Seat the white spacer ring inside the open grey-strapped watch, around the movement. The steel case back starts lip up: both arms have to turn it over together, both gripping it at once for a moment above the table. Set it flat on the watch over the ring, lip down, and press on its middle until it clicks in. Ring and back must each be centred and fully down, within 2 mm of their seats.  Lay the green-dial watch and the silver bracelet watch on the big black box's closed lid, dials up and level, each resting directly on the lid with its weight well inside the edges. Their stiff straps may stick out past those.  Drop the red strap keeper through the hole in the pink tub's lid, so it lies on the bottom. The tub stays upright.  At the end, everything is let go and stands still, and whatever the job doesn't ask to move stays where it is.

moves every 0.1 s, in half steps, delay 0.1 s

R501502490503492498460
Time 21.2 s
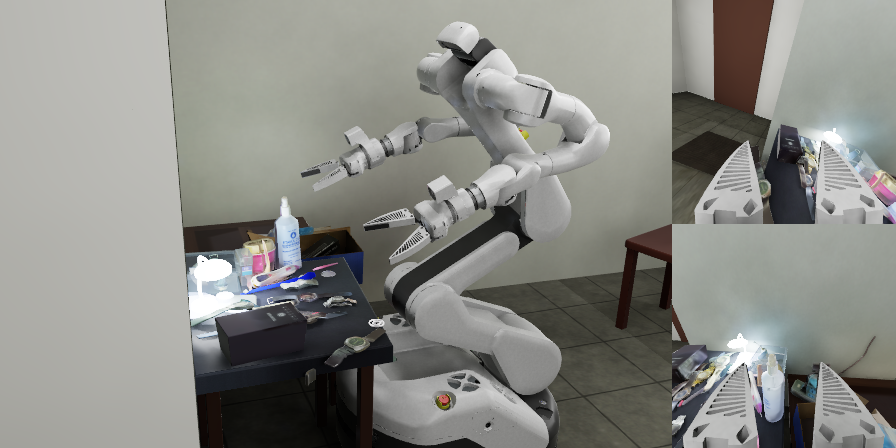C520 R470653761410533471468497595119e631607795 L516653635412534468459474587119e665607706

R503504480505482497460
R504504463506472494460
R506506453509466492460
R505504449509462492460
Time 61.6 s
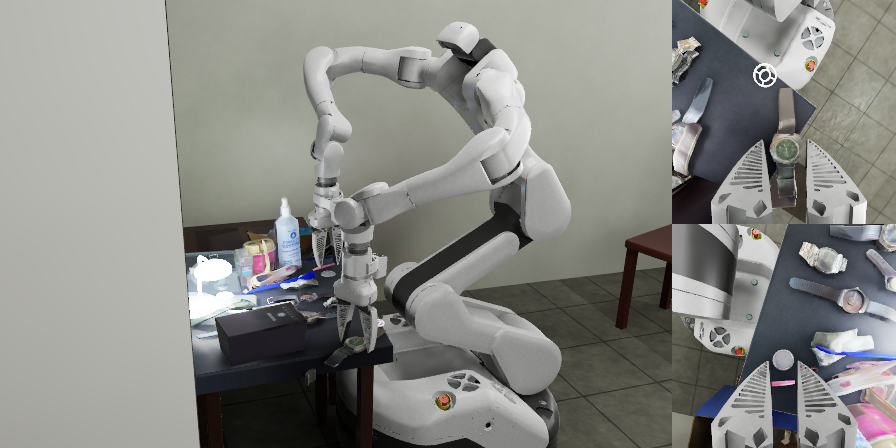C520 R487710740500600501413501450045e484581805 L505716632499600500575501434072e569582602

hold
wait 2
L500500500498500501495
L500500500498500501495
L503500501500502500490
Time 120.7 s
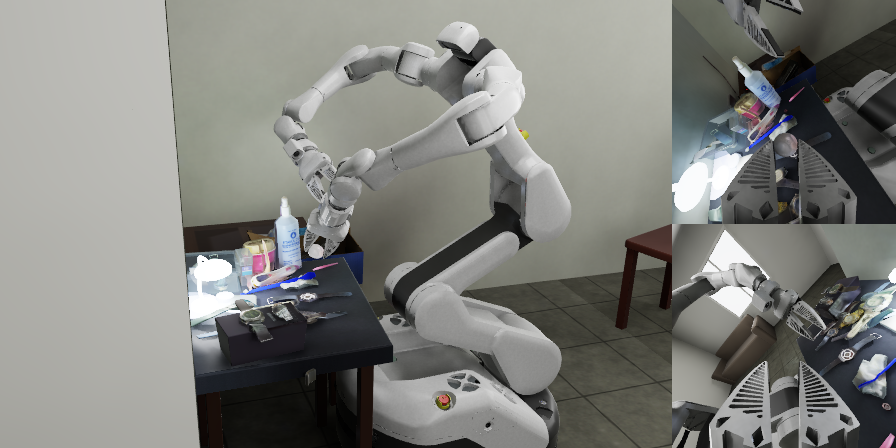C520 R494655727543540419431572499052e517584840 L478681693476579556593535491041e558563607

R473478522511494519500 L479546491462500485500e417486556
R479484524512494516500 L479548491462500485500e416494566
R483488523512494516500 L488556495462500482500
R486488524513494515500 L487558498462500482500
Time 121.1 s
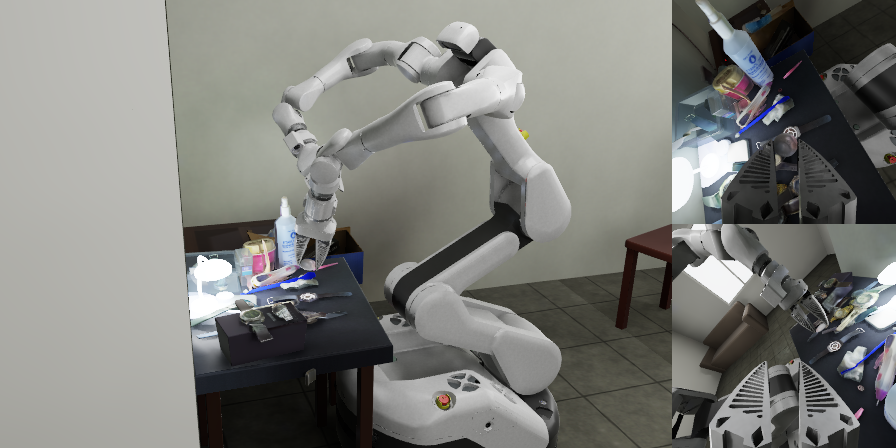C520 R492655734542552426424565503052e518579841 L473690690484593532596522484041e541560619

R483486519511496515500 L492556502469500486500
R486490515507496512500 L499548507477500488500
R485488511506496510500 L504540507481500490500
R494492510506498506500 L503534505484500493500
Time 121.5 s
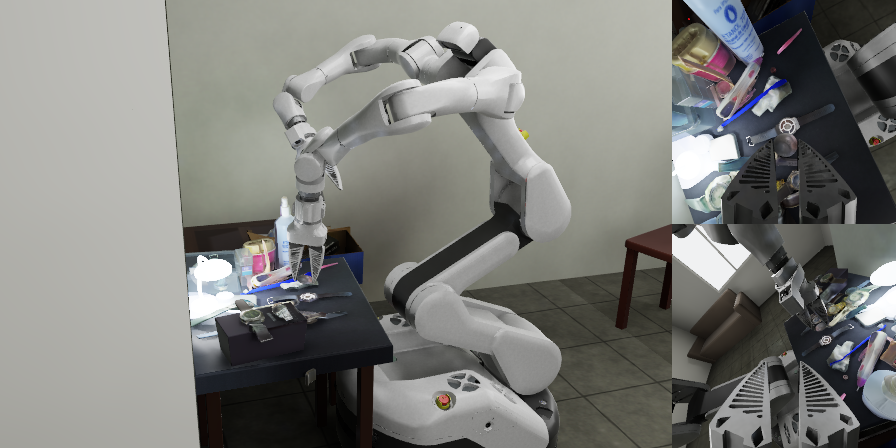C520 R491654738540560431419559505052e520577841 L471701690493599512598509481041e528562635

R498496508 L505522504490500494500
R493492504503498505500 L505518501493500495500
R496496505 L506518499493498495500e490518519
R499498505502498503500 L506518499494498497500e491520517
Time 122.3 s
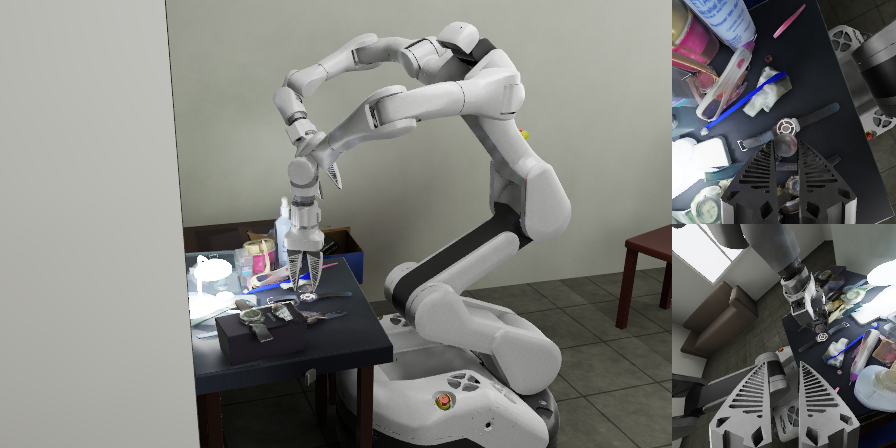C520 R490654740539564434417556506052e520576842 L471708691498600502598502481041e522567646

R498498504502500503500 L501512497
R497494502 L501508497
R498496501 L504504495
L503502494
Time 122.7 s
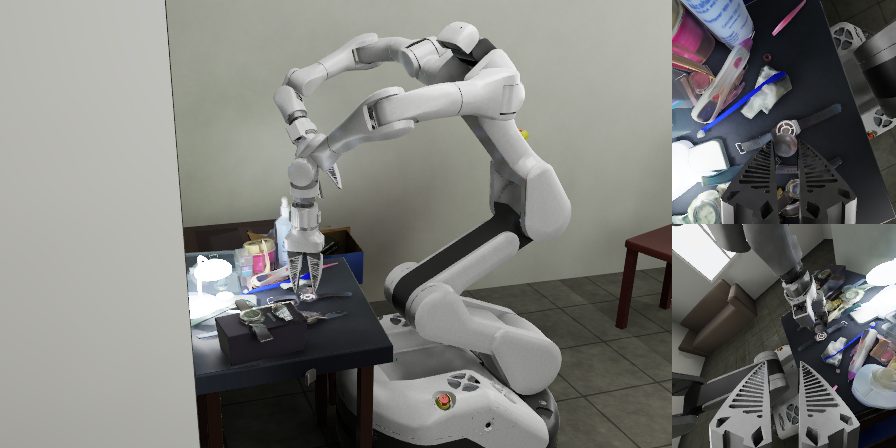C520 R490654741538565435417555506052e520575842 L471709692499600501598502481041e521568648

L501502495
L502502496
L502502496
hold
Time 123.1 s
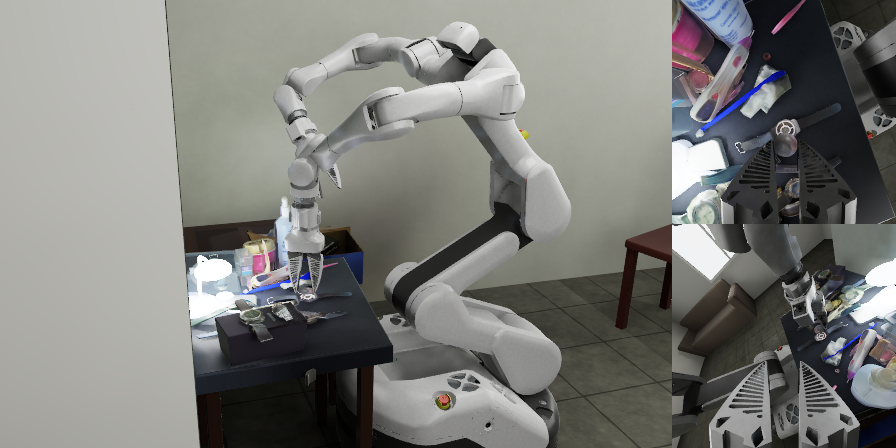C520 R490654741538566435416555506052e520575842 L471709691499600500598501481041e521568648

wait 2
L503506510
L503510517
L502510520499500498500
L498506517
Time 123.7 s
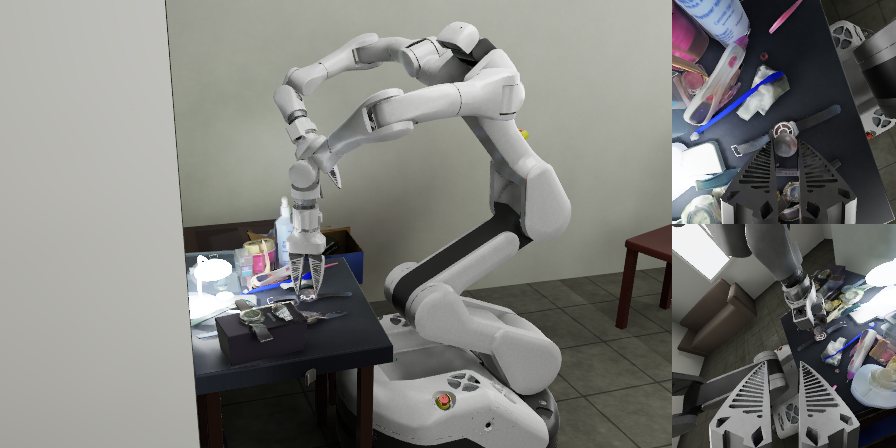C520 R490654741538566435416554506052e520575842 L472711693499600499598500481041e520569649

L501506513
L501508511
L499508510
L497508511
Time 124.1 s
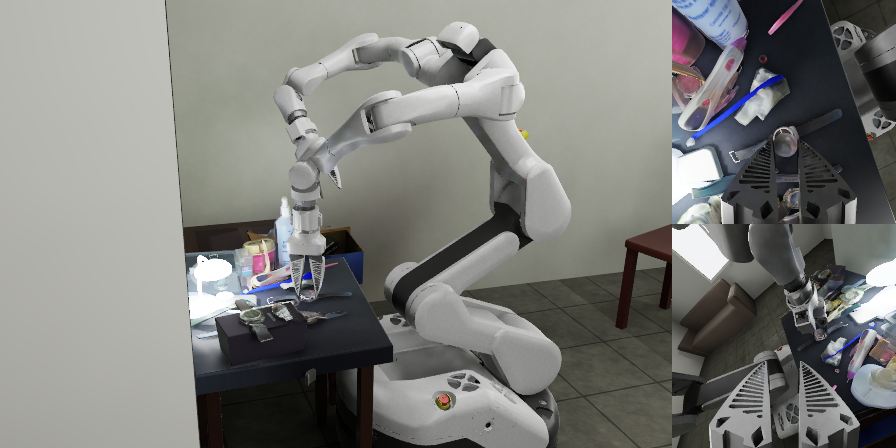C520 R490654741538566435416554506052e520575842 L473713694500600499598500481041e520571651

L497508511
L497506511
L498502508
L497500506
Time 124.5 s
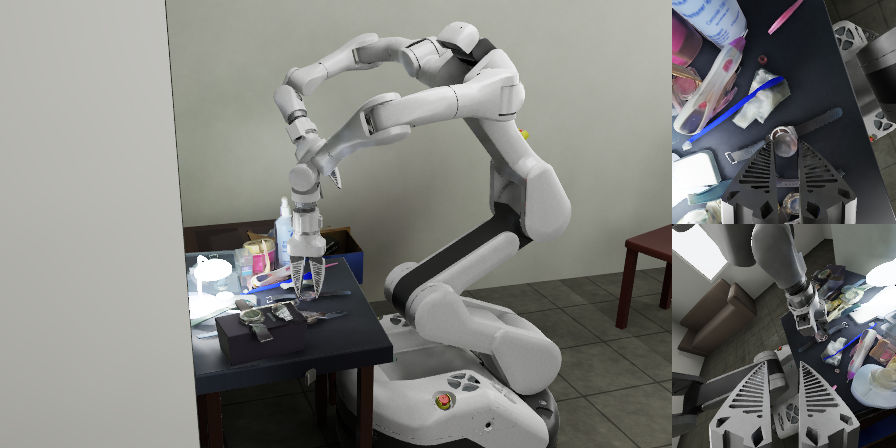C520 R490654741538566435416555506052e520575842 L473714695500600499598499481041e519572652

L497500506
L497500506
L497498506
L496498505
hold
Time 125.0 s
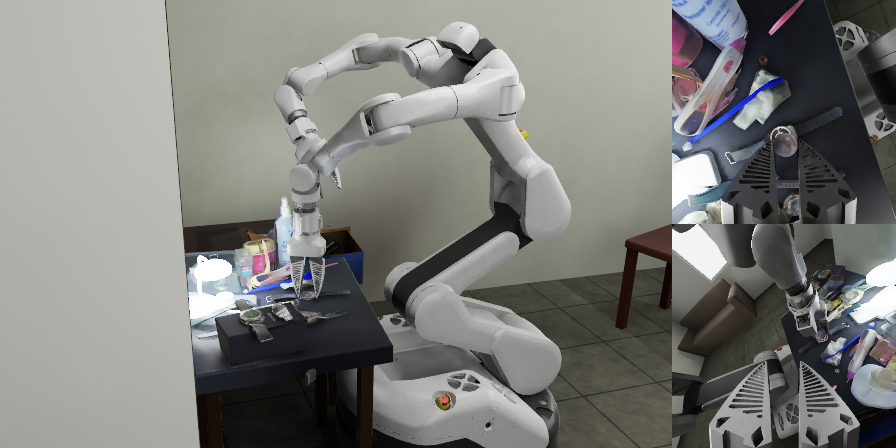C520 R490654741538566435416555506052e520575842 L473714696500600499598500481041e519572653

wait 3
L499494503
L499488503
L499488507
L500492512
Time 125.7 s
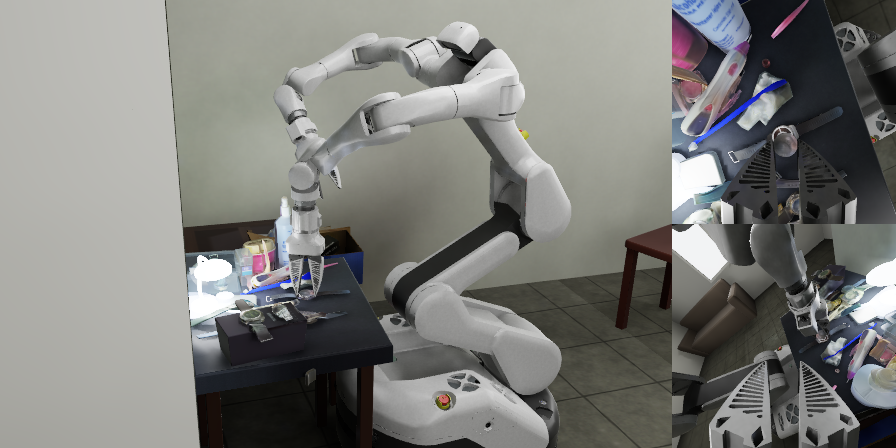C520 R490654741538566435416555506052e520575842 L472713697499600500598501481041e519571653

L501496506
L500500504
L499502507
L501502506
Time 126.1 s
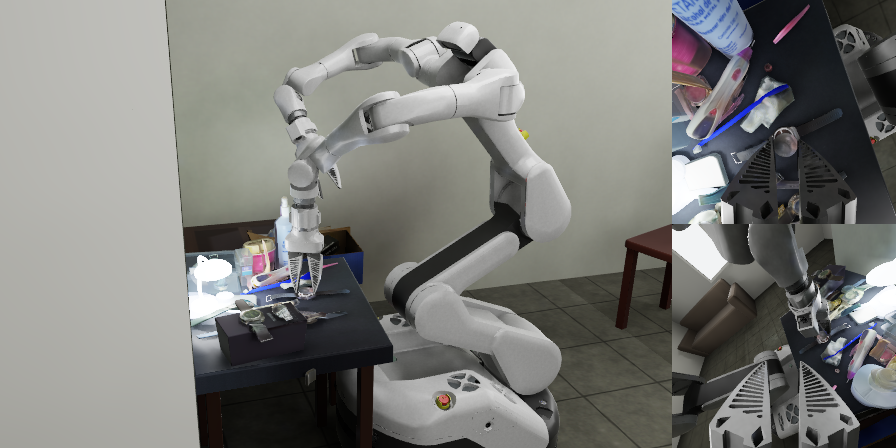C520 R490654741538566435416555506052e520575842 L471712699499600499598501481041e519571654

L505504501
L504506500
L503508498
L505508497
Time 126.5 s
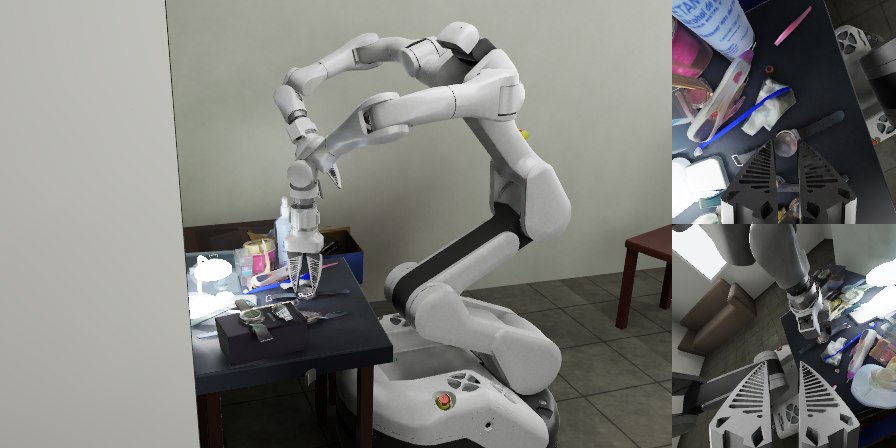C520 R490654741538566435416555506052e520575842 L471713699499600499598501481041e519572655

L505506497
L503504498
L503502498
L502502496
L502502496
L502502496
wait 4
L500500500500500500514
L500500500500500500508
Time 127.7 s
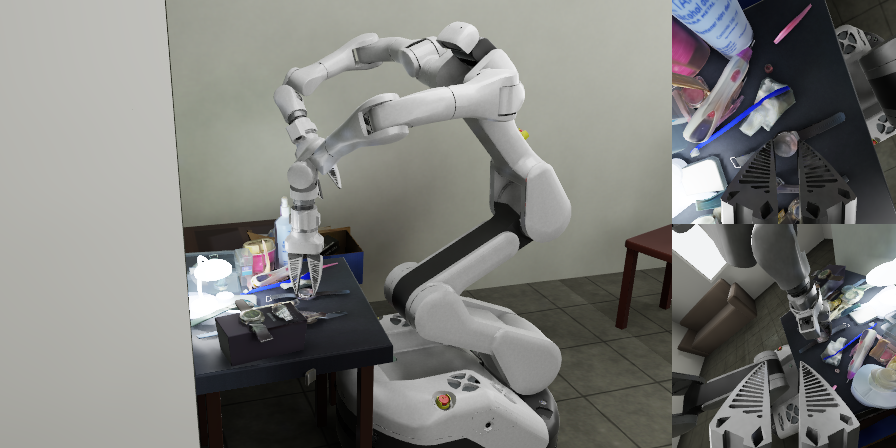C520 R490654741538566435416555506052e520575842 L471714699500600499598500481043e519572655

hold
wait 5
L500490500
L500482500
L501484502
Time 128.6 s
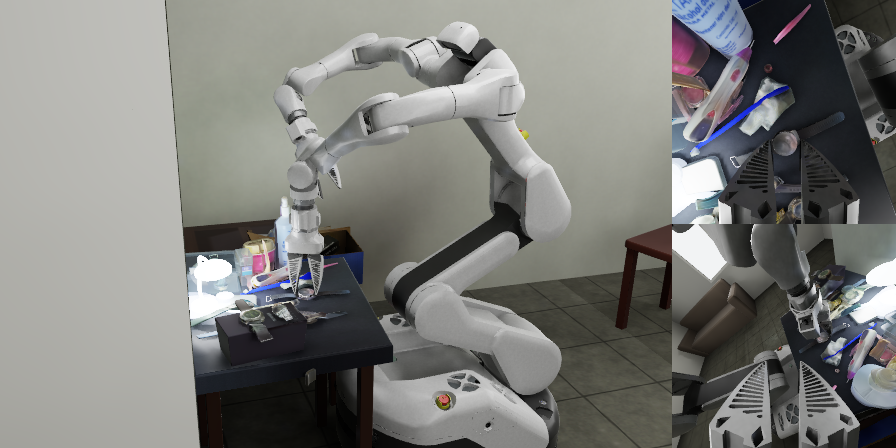C520 R490654741538566435416555506052e520575842 L471713699500600499598500481049e519572655

L499492503
L499496503
L499496503
L499496503
L499496503
hold
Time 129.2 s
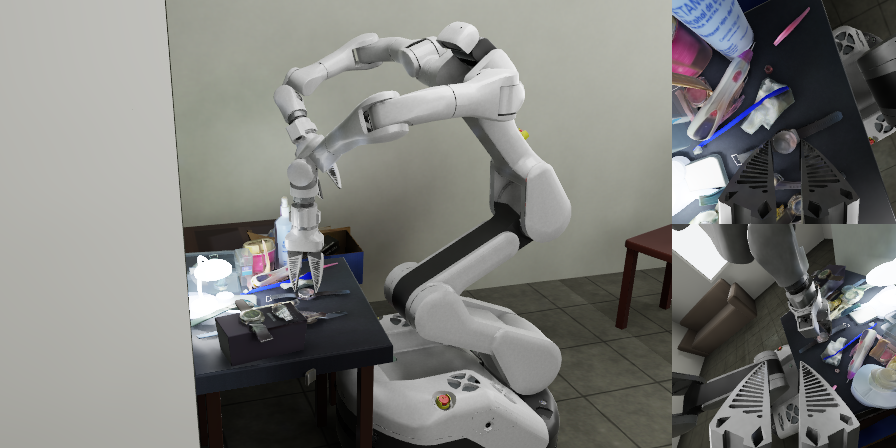C520 R490654741538566435416555506052e520575842 L471712699500600499598500481049e519571655

hold
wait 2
L500500500500500500460
L500500500500500500460
L500500500500500500479
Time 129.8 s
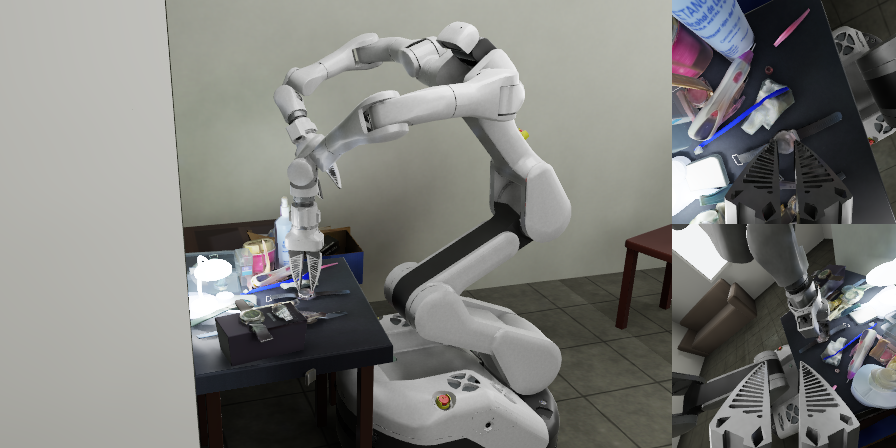C520 R490654741538566435416555506052e520575842 L471711699500600499598500481016e519571655

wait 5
L500506500
L500512500
L498514501
L498512501
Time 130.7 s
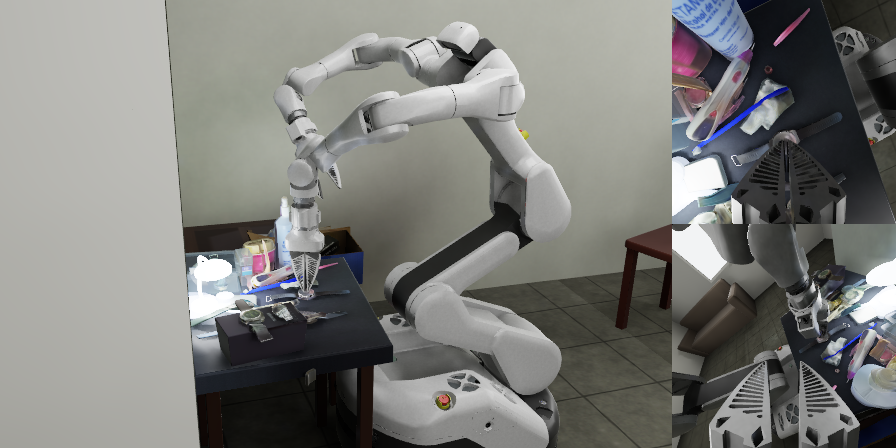C520 R490654741538566435416555506052e520575842 L472712699500600499598500482004e519571655

L497512499
L497512499
L496512498
L496512498
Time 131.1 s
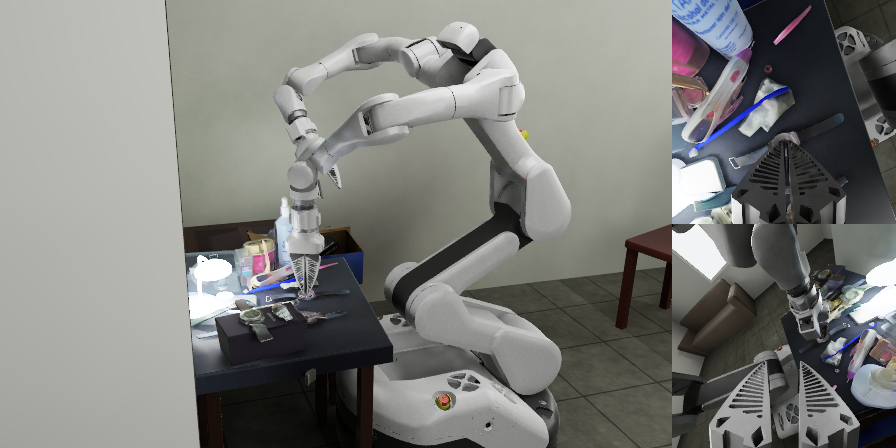C520 R490654741538566435416555506052e520575842 L472714700500600500598500482004e519573655

L497510499
L497506499
L497504499
L497504499
L497504499
L497504499
L497504499
L497504499
L497504499
L497504499
L497504499
L497506499
L497508499
L497506499
L497506499
L497506499
L497506499
L497506499
L497506499
L497506499
L497506499
L499482498498502501540
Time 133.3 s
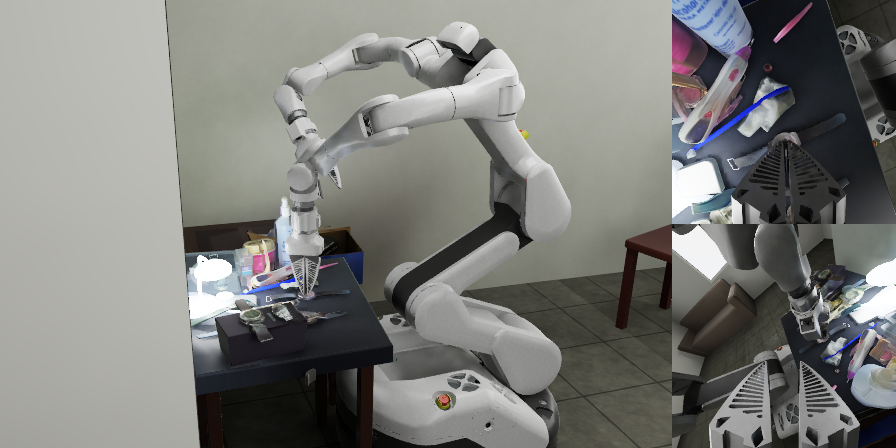C520 R490654741538566435416555506052e520575842 L472715699500600499598500482004e519573655

L499458498498502501540
L509428483501500502529
L519410469501500502510
L515420466
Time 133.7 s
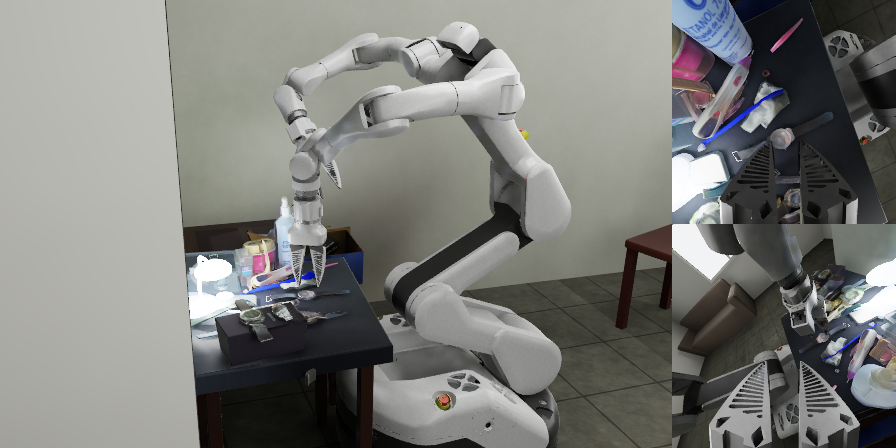C520 R490654741538566435416555506052e520575842 L474705698500600500598500481046e520566652

L511438471
L506468483
L501490493
hold
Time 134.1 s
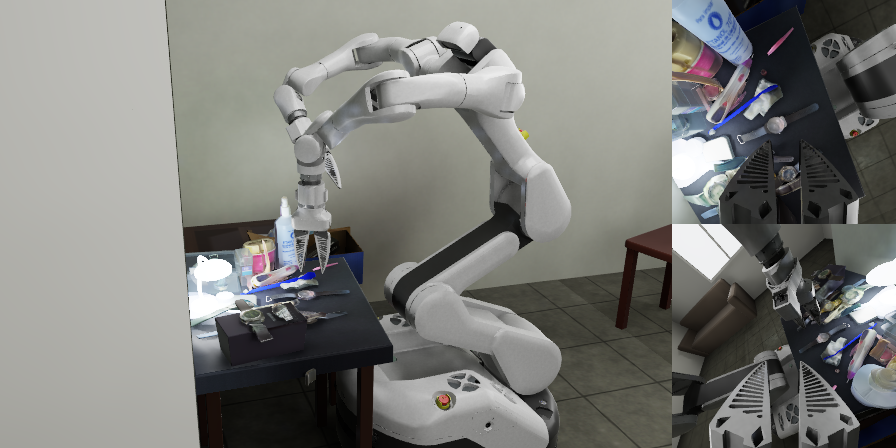C520 R490654741538566435416555506052e520575842 L476695694499600499598500481048e523558645

hold
hold
hold
hold
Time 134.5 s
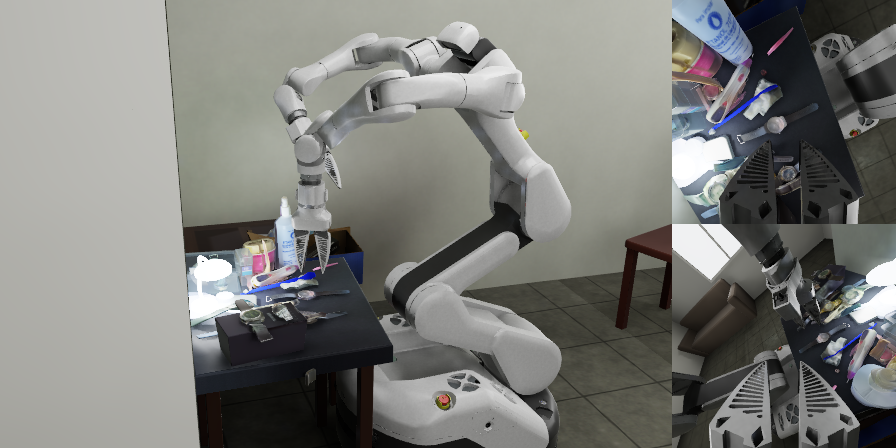C520 R490654741538566435416555506052e520575842 L476695694499600499598500481048e523557645

hold
hold
hold
hold
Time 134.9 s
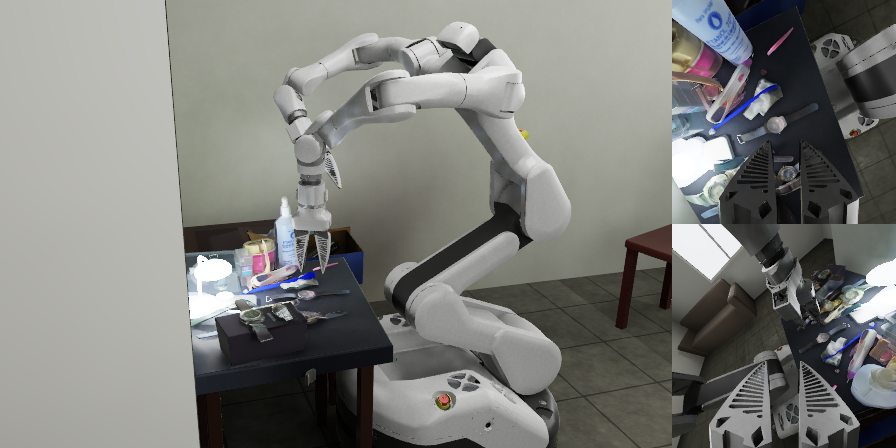C520 R490654741538566435416555506052e520575842 L476695694499600499598500481048e523557645

hold
hold
hold
hold
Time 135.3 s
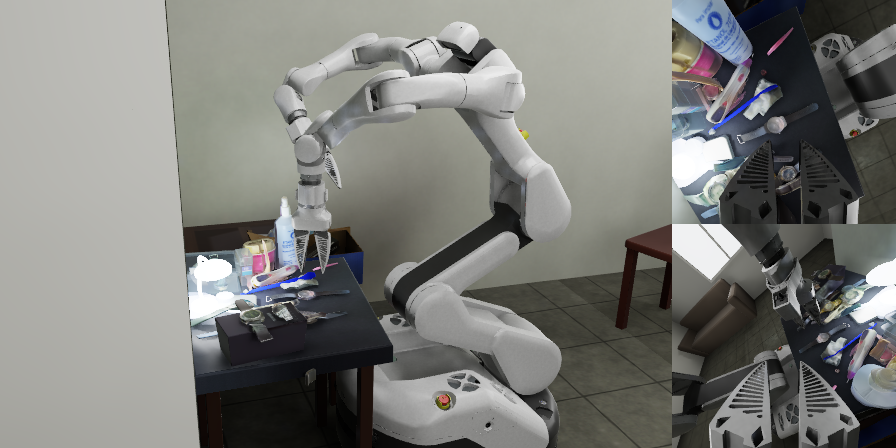C520 R490654741538566435416555506052e520575842 L476695694499600499598500481048e523557645

done
